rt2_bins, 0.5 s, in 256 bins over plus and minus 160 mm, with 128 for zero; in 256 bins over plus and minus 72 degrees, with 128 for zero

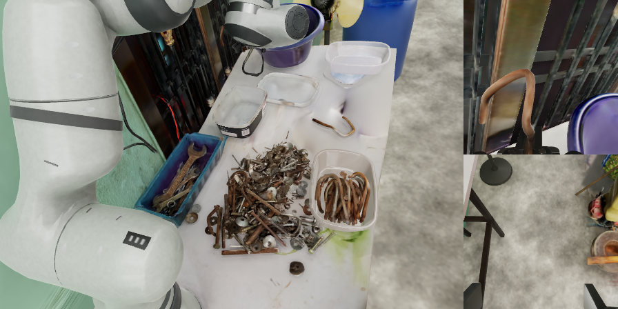R 349 -360 397, 48 -2 -88, 1 -100 3, 88. L 775 379 208, 61 66 -43, 79 -53 30, 8. Camera -109 5 702, 60 34 -72, 33 -93 -16

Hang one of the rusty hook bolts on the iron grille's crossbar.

0 128 128 128 128 128 128 0 121 160 140 134 125 123 255
